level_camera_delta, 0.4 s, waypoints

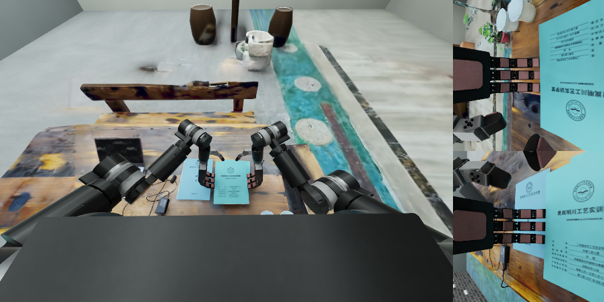R 65 775 404, -25 61 75, -19 73 -66, 117, tips -37 85 167, 82 204 221, 79 233 197, 77 252 165. L -30 777 405, 28 56 78, -18 -77 62, 118, tips -32 -92 165, 69 -214 207, 65 -237 178, 60 -259 149. Base. Camera 963, 0 84 55, 100 0 0

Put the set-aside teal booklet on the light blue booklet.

R500500500500500500499t500500500i499500500m500500500r500500500 L500500500500500500499t500500500i500500500m500500500r500500500 B500520500
